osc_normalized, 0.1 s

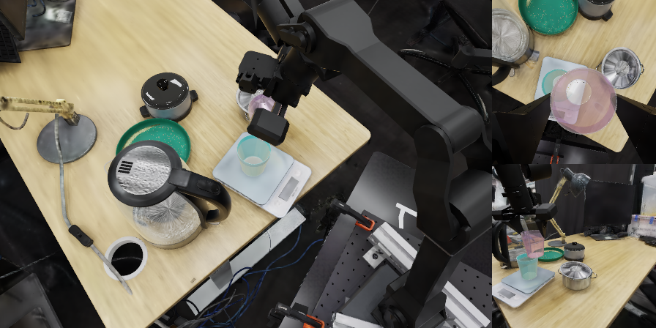R 427 -42 202, 31 10 -95, 50 -86 7, 71. Camera 169 228 698, 35 -29 -89, -64 -77 0

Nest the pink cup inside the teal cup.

[-0.003, 0.016, 0.000, 0.003, 0.002, 0.001, -0.51]
